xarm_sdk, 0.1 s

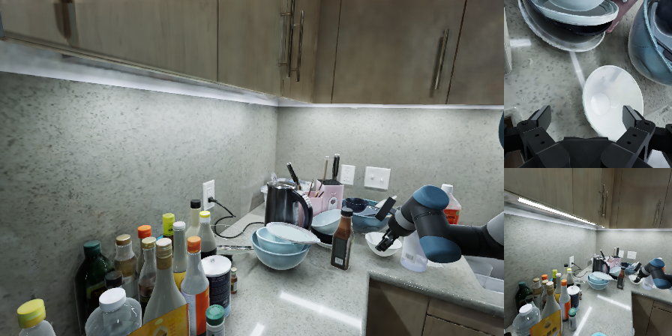R 706 -402 99, 53 -32 -78, 13 -89 45, 85. Camera 286 454 524, 82 -53 -21, -54 -84 3
arm.set_servo_cartesian([706.0, -402.4, 98.6, 150.3, -25.7, 22.0])
arm.set_gripper_position(846)

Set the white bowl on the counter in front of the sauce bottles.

arm.set_servo_cartesian([705.4, -403.4, 95.5, 150.4, -25.7, 21.8])
arm.set_gripper_position(850)
